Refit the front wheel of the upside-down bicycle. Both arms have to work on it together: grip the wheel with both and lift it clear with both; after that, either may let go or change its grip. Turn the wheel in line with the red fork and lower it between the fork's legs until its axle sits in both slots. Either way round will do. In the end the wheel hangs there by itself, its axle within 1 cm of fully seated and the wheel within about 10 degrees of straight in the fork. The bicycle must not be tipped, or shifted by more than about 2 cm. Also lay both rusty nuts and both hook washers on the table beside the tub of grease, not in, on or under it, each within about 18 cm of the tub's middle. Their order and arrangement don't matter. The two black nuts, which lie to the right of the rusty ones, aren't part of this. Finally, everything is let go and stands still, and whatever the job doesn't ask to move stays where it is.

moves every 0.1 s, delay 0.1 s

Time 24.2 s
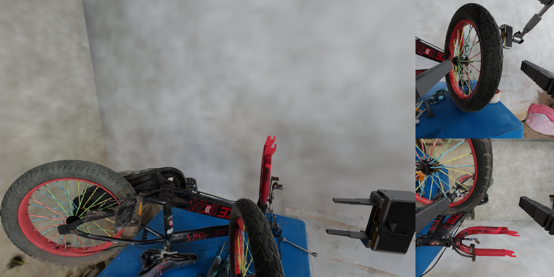C517 R583588360401500515499400499092e645543298 L515640288560466573577500437092e431624190 E500517

B515488505
B515488505
B515488505
B510491503
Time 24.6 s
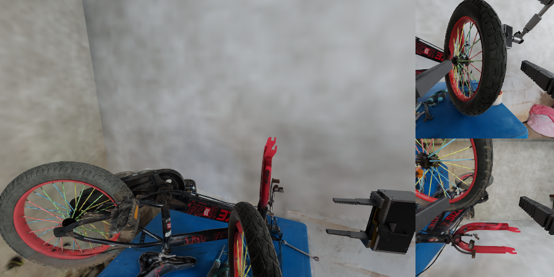C517 R583589361401500514499400499092e644543299 L515641289559466573578500437092e431624190 E500517

B506494501
hold
hold
hold
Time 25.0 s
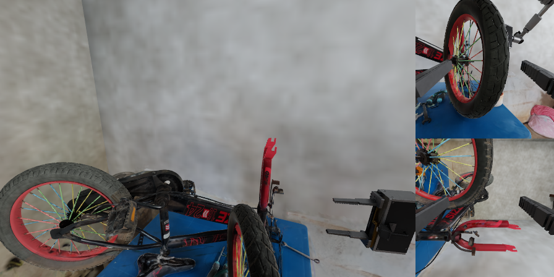C517 R580589356401500515499400499092e641543294 L511641284560466573577500437092e426624186 E498519

hold
E406606
E406606
E451560
E490514
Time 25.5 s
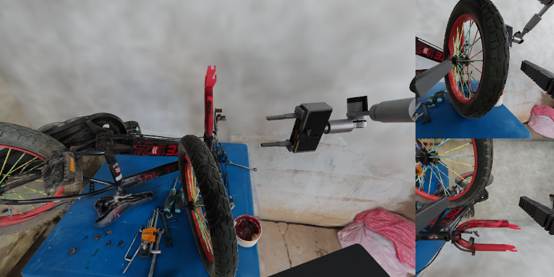C535 R543584379401500485500400499092e620539338 L498636290536466587593500462092e447620171 E483536

hold
hold
R495500499498499499500 L501499500
R490500498497498499500
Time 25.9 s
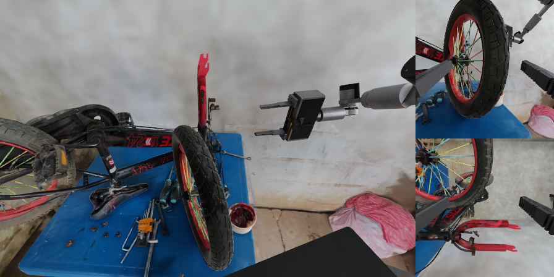C538 R538584380402500482500400499092e616538342 L497636290533466588594500465092e449619169 E481538

R480501495495497499500 L502500501
R472501493493496498500 L504500501
R465501491492495497500 L505499501
R461502490490494497500 L505499502
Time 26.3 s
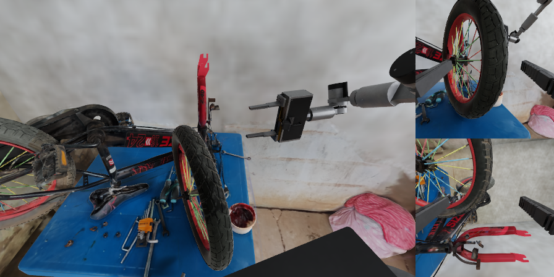C538 R529584378403501477497400508092e610538343 L498636290533466588594500465092e450619170 E481538

R459501489490494497500 L505499502
R458502489490494497500 L505499501
R461502490491495497500 L505500502
R465502490492495497500 L505500502
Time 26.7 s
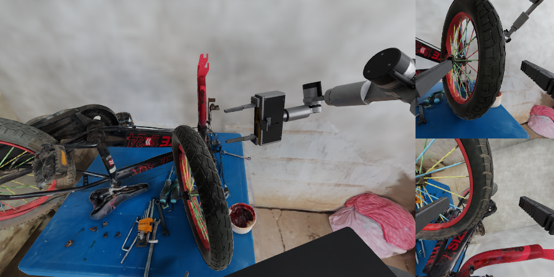C538 R511585373405501468491403523092e599539346 L500636291533467588594500465092e451619171 E481538

R470501491495497498500 L505499502
R475501492497498499500e490503501 L505499502499499500500
R482500493e495502501 L505499501
R487499495 L504499501
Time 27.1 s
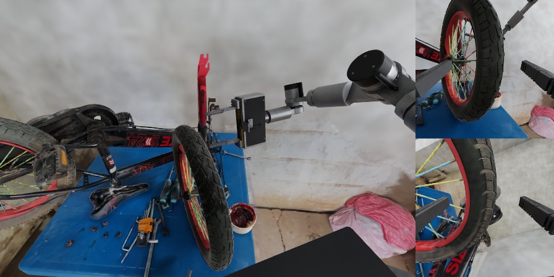C538 R499585370407501464487405530092e591540347 L502635292532467589594500466092e452619172 E481538

R492500496 L503499501
R495500498 L502499501
R497500499
hold
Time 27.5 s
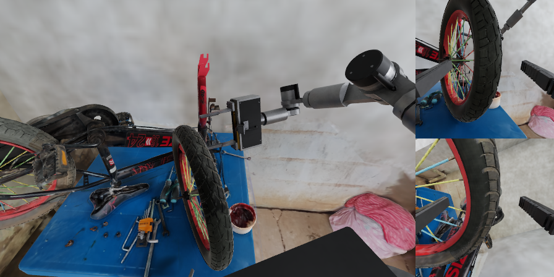C538 R496587368407502464487406530092e590541347 L503635292532467589594500466092e453618173 E481538

hold
hold
R496500499 L504500505
R492500497 L507500510501501500500
R486500495500501501500 L508499519
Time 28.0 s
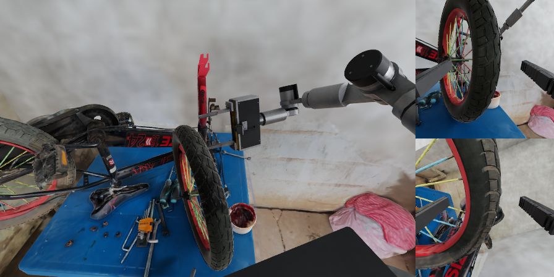C538 R495587368407502464487406530092e589541347 L504636293532467589594500466092e454619174 E481538

R481500493 L510499525
R480501492 L509499525
R480501492 L508499524
R480500492 L505499516500500500486
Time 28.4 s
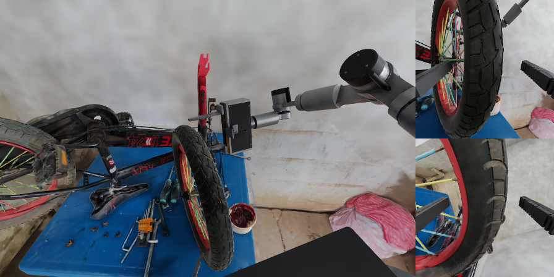C538 R487588365406501465488406530092e586540347 L509635303533466588594500465092e456621182 E481538

R480500491 L501498507500500500486
R484501493 L500499502500500500486e495504502
R489500495 L500500501500500500491e493505501
R495500498500500500460 L501499500500500499464
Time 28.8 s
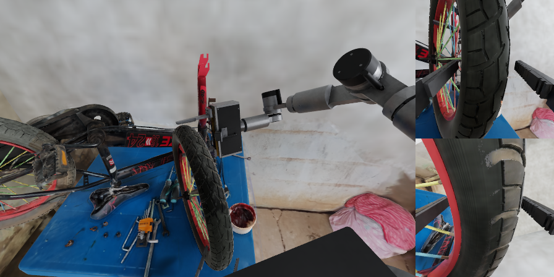C538 R479588362406501465488405530092e582540347 L509636306533466588594500465074e456622186 E481538

R499500500500500500460 L500499500500500500467
R500499500500500500460 L499499500500500500478
R500499500500500500472 L501500500500500500482
R500500500500500500475 L500500500500500500482
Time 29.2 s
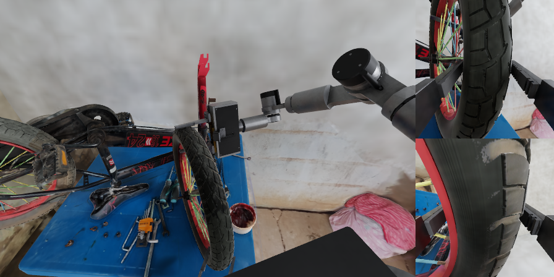C538 R478588362406500465488406531066e582540347 L509636307533466588594500465059e456623186 E481538

R500500500500500500475 L500499500500500500482
R500499500500500500475
hold
hold
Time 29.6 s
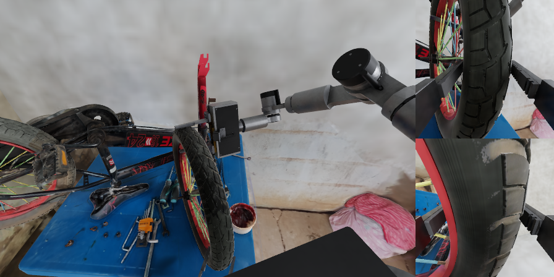C538 R478588362406500465488406531066e582540347 L509636307533466588594500465059e456623186 E481538

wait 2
R500497499 L500497499
R501494498 L500494498
R502489498500501500490 L501489497
R503484496 L501484495
R505476495500502500490 L500478493501502500490
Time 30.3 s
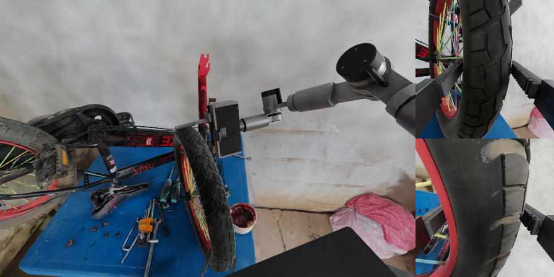C538 R479586360406502466487406531066e583536346 L510634305533468589593499464059e455622183 E481538

R506470495500504500490 L500472491501504500490e489499481
R509465496500506501490 L498467489500506500490e484500478
R511461496500507501490 L497463489500507500490
R513459498500508501490 L496463489501508501490
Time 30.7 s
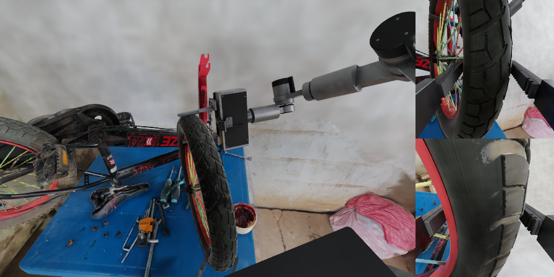C538 R482574359404502473489406532066e591524342 L510622302539468586591499458059e450621175 E481538

R514460499500510501490 L495464489501510501490
R517462501500511501490 L494465492501511500534
R519463502500512501490e539475472 L494466494501511500534
R520466503499512500490e539479471 L493469497502510500525
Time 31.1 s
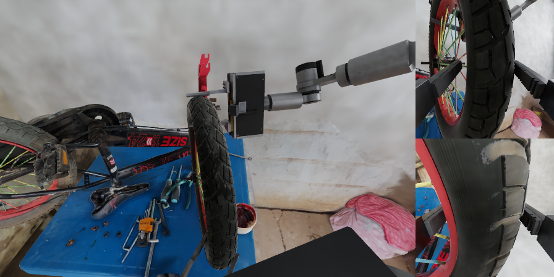C538 R489560358401503487493405530066e604510332 L507605298551466579584499445073e437627173 E481538

R521466506497513501490 L491472500502509500512
R523467508497513502490 L491474501503508499500
R524469509497513501490 L490476502504507499500
R525471510498514501490 L488476504504506499500
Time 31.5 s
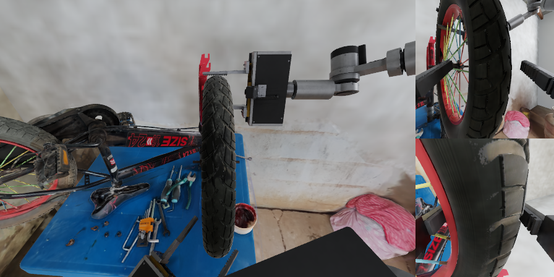C538 R498548361400503507499405530066e619503319 L503593298561462570576500435091e422635182 E481538

R527471510498514502490 L487477506505504499500
R528472511497514502490 L485477508505503499500e481505524
R528473511497514502490 L483477508504503499500
R530473512498514502490e527502465 L482477511503502501500
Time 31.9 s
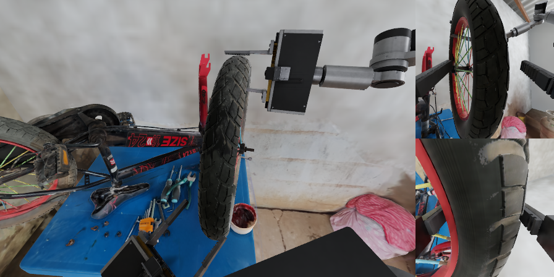C538 R510538365404503528506405530066e630499303 L497583301564457563571503430091e411638194 E481538

R530474513498514502490e525504467 L482477514502502501500
R531475514498514502490 L483477518501502501500
R531476514498513502490 L483477522500501502500
R532476515498513503490 L484476525500500503500
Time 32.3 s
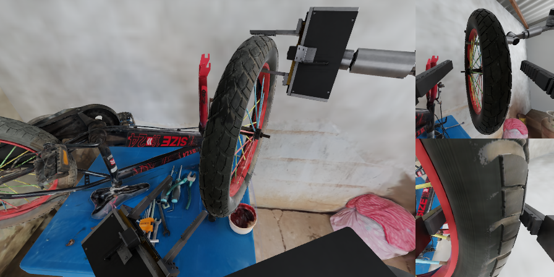C538 R524529372412503548512405528066e639499289 L490573308567457561569505428091e400638209 E481538

R533476516499514503490e513505474 L486476527499500503500
R533477517499514503490 L490476530498499503500
R533478517498513502490 L492476531498498503500
R533479518498513502490 L493476531497498503500
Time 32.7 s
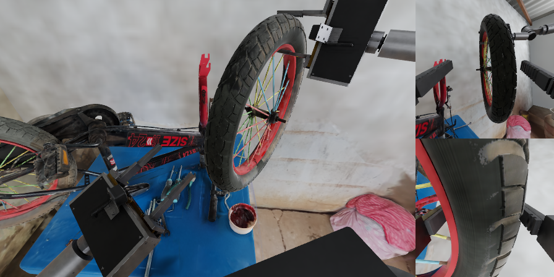C538 R539521379425503566518405524066e644501278 L484564320568462563569506428091e390634229 E481538

R532479519499514502490e510509490 L495477532496498503500e484475548
R533479522499514503490e516517499 L495478531496497503500
R533479523500514503490 L495479531496496504500
R533481524499514503490 L494479531495495504500
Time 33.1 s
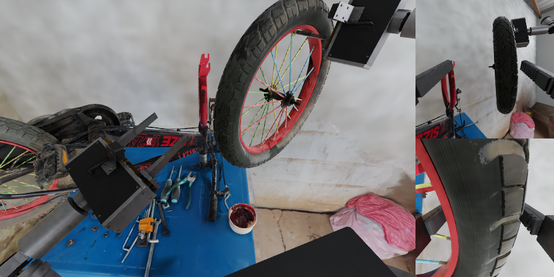C538 R553513389441503580521404519066e646502273 L481555334567469568572505431091e384624248 E481538

R533482526499513504490e501501504 L492479530495495504500
R531482528499513503490 L490481529495495503500
R530484530499514503490 L488482529494494503500e503475526
R527484532500514503490 L487482528494495504500e505475524
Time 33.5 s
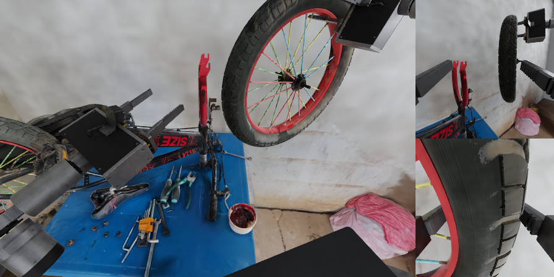C538 R568507401459503591527405515066e647503276 L477547348562478575578503437091e381611263 E481538

R525485535500513503490 L488484528494495503500
R522488538500513502490 L487485527494495503500
R519489540500514502490 L487486526495496503500
R514491539500512502490 L490487522496496502500e504480514
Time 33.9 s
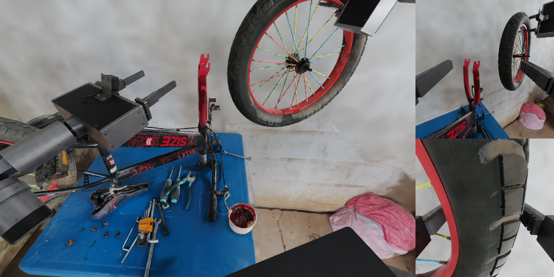C538 R579502416479502598529405508066e640499285 L472541360557489581582501442091e382600272 E481538

R511493537500511503490 L491490518496497502500e508486511
R507495530500509503490 L494494513497498501500
R504495524500507503490 L496495510
R501496517500504503490 L498496506499499500500
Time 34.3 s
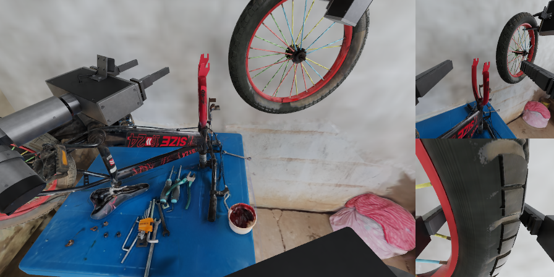C538 R584500431495502600530405503066e630494295 L467538367554494584584500446091e383593276 E481538

R500497512500503503490 L499497503
R500497506500501503490 L499499501
R500497501e502502502
R500497500
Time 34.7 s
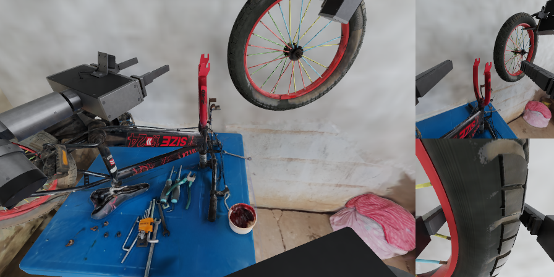C538 R584500435498502600530405503066e626493299 L467537368553495585585500447091e383592277 E481538

R500496500
R500496499
R500497500
R500497500
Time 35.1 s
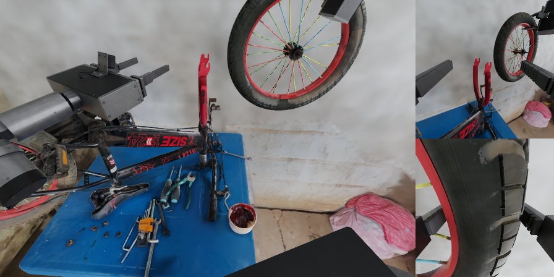C538 R584500435498502600531405503066e626494299 L467537368553495585585500447091e383592277 E481538

hold
hold
hold
hold
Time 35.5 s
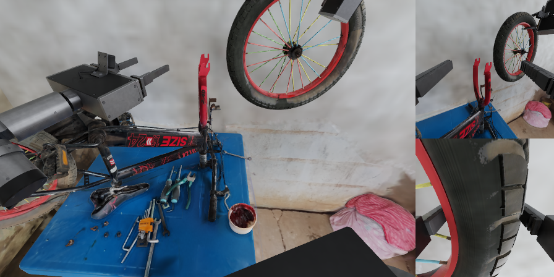C538 R584499435498502600532405503066e626494299 L467537368553495585585500447091e383592277 E481538

hold
R496500500
R492500499501501500490
R484499499
R477499499
R470499498500501500490
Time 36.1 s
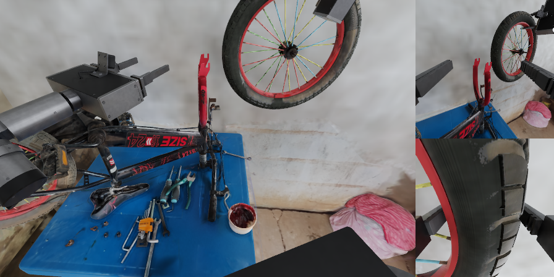C538 R579499435499501600532405501066e622492301 L467537368553495585585500447091e383592277 E481538

R465499498
R461499498
R460500498501501500490
R457501498
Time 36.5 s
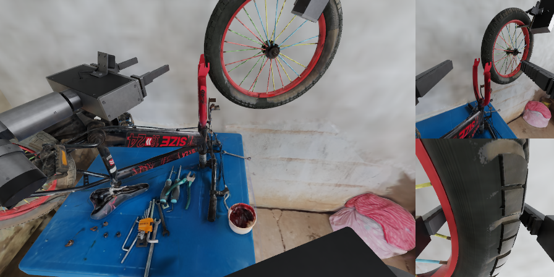C538 R564498434500501600533405501066e611489304 L467537368553495585585500447091e383592277 E481538

R455501499
R455501499
R455501499
R456501499
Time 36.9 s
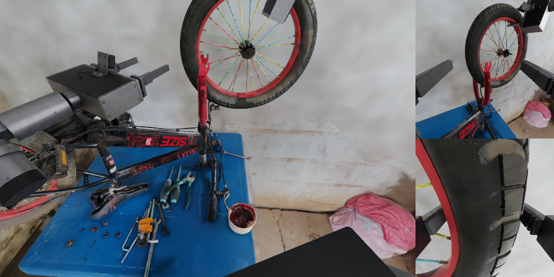C538 R544499433500500600533406500066e596488308 L467537368553495585585500447091e383592277 E481538

R456501498e468506512
R460502498e471507511
R465503500
R470503500
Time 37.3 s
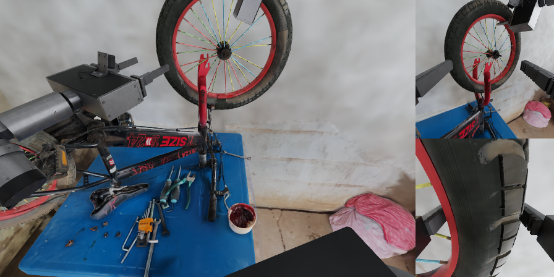C538 R525499432500500600533406500066e582490312 L467537368553495585585500447091e383592277 E481538

R475504499
R481504499
R484503499
R489502500
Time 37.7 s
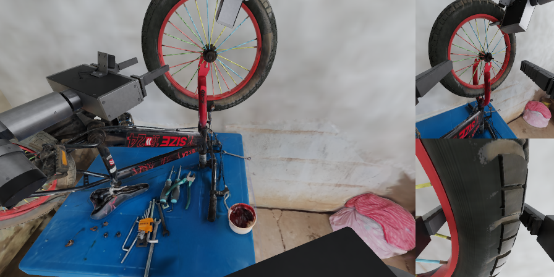C538 R515501432500500600533405500066e573493314 L467537368553495585585500447091e383592277 E481538

R493501500
R498500500
hold
hold
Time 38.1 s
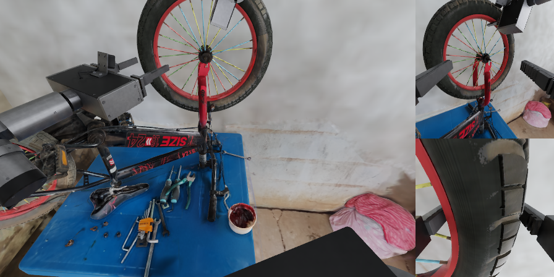C538 R512502432500500600533405500066e570494314 L467537368553495585585500447091e383592277 E481538

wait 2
R500501501
R500502502499500500490
R501504501
R500506501
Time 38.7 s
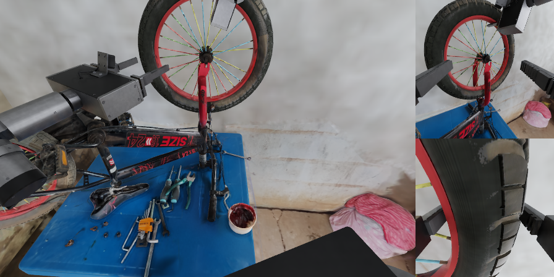C538 R512503432500501600532405501066e570494315 L467537368553495585585500447091e383592277 E481538

R500507501
R500506500
R500506500
R500506500
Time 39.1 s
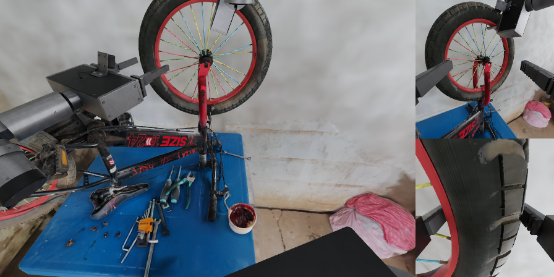C538 R512506432500501600532405501066e570494315 L467537368553495585585500447091e383592277 E481538

R501506500
R500506500
R500504500
R501503500
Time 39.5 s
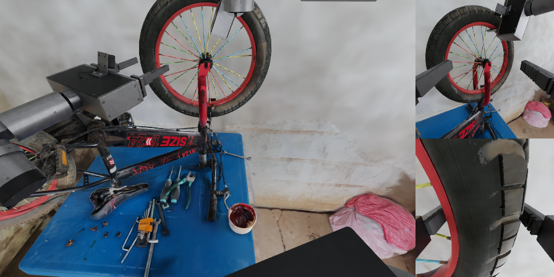C538 R512508432500501600533405501066e570494316 L467537368553495585585500447091e383592277 E481538

R500502500
hold
hold
hold
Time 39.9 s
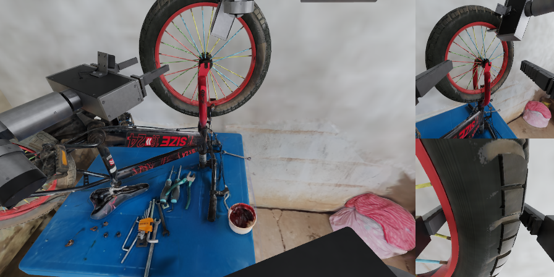C538 R513508432500500600533406500066e570494316 L467537368553495585585500447091e383592277 E481538

R500501500499501499527
R500501500500501499527
R500500500500500498520
R500501500499500499507
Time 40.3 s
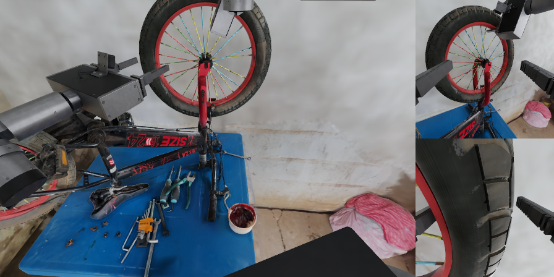C538 R513506433501499600535406499089e570494316 L467537368553495585585500447091e383592277 E481538

hold
hold
hold
hold
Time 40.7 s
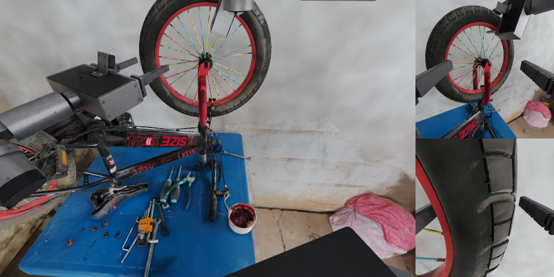C538 R513507433501500600534406499092e570494316 L467537368553495585585500447091e383592277 E481538

hold
hold
hold
hold
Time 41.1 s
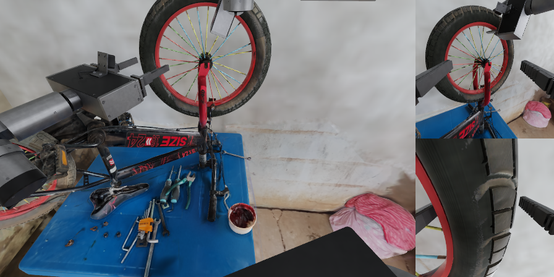C538 R513507433501500600534406499092e570494316 L467537368553495585585500447091e383592277 E481538

hold
hold
hold
hold
